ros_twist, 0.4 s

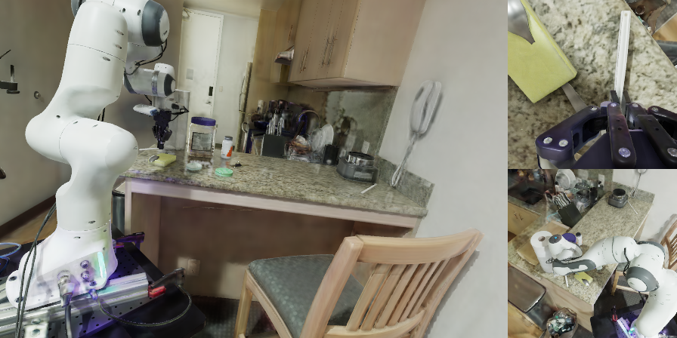R 430 405 34, -1 -3 -100, 0 100 -3, 7. Camera -200 -662 349, 74 60 -29, 66 -74 16

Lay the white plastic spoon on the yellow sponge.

twist: {linear: {x: -0.066, y: -0.200, z: 0.006}, angular: {x: 0.00, y: 0.01, z: 0.68}}
gripper: {position: 0.000}
